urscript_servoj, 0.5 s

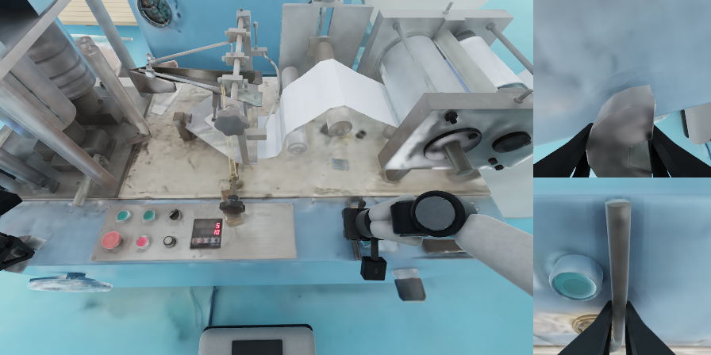R joints -45 56 -62 -92 -77 -40 -34, 435 -258 13, 24 -1 -97, 4 100 0, 10. L joints -38 74 -47 -82 47 49 -31, 381 494 51, 12 -4 -99, -28 -96 1, 42. Camera 263 -38 561, 50 -1 -87, -2 -100 0
servoj([-0.7816, 0.9765, -1.0852, -1.5973, -1.3463, -0.6947, -0.5998]) # right
rq_move(227) # right
servoj([-0.6578, 1.2892, -0.8248, -1.4254, 0.8137, 0.8622, -0.5473]) # left
rq_move(137) # left

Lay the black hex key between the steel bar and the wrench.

servoj([-0.8544, 1.0190, -1.1027, -1.6770, -1.2432, -0.7152, -0.6706]) # right
rq_move(255) # right
rq_move(255) # left
